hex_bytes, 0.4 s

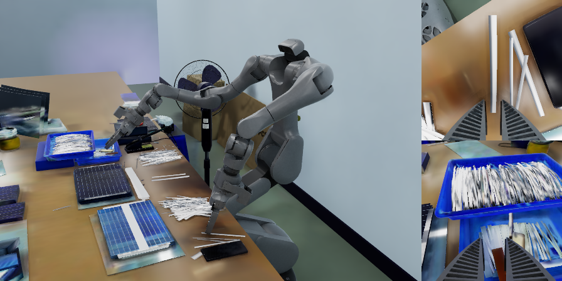R -533 741 1958, -71 70 -10, -15 -1 99, 35. L -6 797 1260, -31 95 4, -15 0 -99, 23. Base. Camera 820, 0 34 94, 100 0 0

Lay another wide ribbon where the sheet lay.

800800800800800800B3487580581D80180B7F2CB5800800800
